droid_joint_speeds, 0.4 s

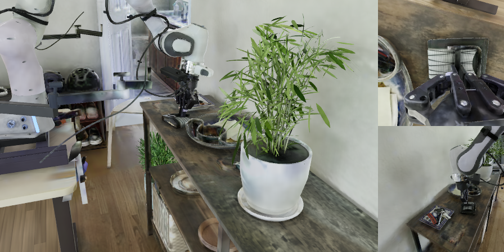R joints -15 30 9 -115 -10 134 -12, 547 -67 36, -20 -3 -98, -22 98 2, 9. Camera 120 -1325 553, 31 86 -39, 94 -34 1

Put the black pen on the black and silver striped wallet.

[-0.01, 0.00, 0.01, 0.00, -0.02, 0.01, 0.02, 0.75]
